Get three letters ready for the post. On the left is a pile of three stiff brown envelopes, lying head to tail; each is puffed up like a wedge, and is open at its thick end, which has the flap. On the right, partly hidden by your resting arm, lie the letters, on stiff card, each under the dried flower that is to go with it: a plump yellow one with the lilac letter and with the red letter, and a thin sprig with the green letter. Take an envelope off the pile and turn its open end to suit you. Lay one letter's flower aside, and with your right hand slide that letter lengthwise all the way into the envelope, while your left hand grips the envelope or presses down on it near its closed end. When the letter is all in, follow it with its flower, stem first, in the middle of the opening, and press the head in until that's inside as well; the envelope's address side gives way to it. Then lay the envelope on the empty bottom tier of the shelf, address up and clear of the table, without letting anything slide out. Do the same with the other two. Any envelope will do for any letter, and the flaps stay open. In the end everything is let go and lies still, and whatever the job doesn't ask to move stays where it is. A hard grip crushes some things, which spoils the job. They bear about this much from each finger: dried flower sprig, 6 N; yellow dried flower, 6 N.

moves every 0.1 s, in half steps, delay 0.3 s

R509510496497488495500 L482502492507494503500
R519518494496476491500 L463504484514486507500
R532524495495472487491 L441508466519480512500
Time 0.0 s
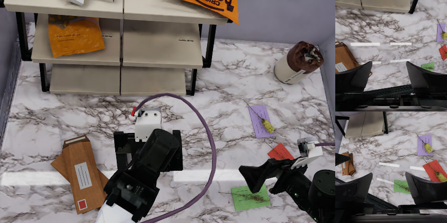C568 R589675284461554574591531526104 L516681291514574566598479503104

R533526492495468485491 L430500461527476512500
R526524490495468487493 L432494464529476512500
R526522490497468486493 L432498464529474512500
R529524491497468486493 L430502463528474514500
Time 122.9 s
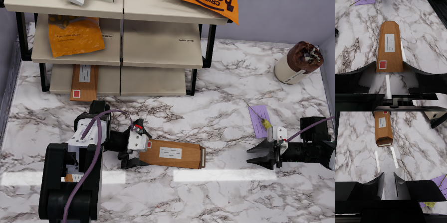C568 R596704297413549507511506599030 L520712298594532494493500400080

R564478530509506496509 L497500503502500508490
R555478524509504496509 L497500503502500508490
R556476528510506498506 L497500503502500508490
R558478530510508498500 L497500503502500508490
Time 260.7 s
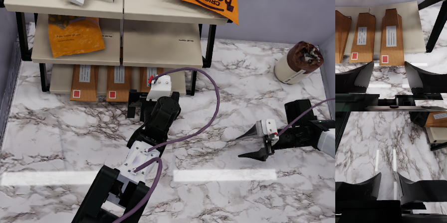C568 R584699301412547492490498599048 L516699336495545589600503505092

L497476460
L494492473
L494498481
L495498485
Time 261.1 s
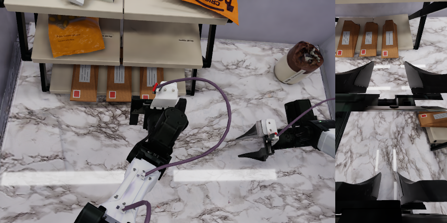C568 R584699301412547492490498599048 L518688327496542591600502504092

L497494486
L497490488
L500490490
L499488496
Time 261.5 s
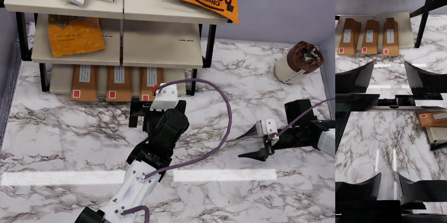C568 R584699301412547492490498599048 L517689326495543590600502505092

L500492498
hold
hold
hold
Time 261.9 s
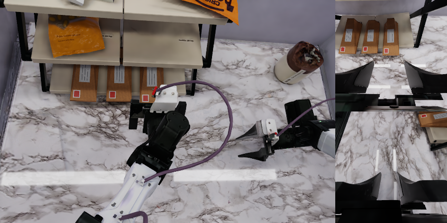C568 R584699301412547492490498599048 L517688325494542590600502506092

hold
hold
hold
hold
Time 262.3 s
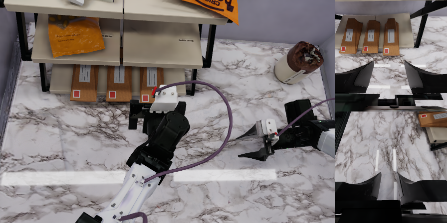C568 R584699301412547492490498599048 L517688325494542590600502506092

hold
hold
hold
hold
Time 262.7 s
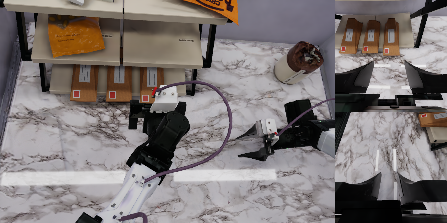C568 R584699301412547492490498599048 L517688325494542590600502506092

hold
hold
hold
hold
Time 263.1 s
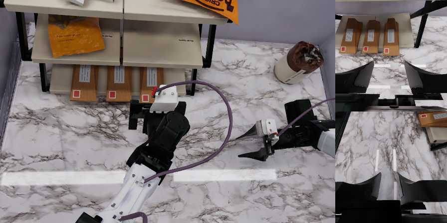C568 R584699301412547492490498599048 L517688325494542590600502506092

done
